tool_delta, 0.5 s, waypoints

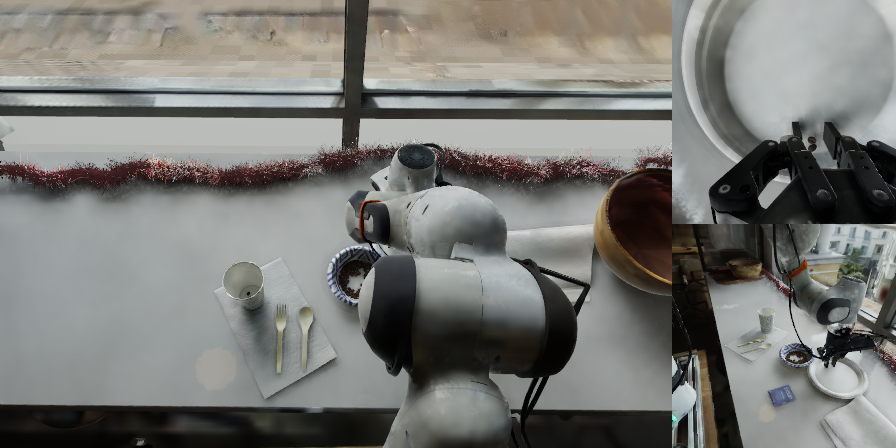R 148 1024 491, 0 100 0, -18 0 -98, 30. Camera 1039, 0 89 46, 100 0 0

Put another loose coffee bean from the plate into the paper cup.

R498500500500500500497
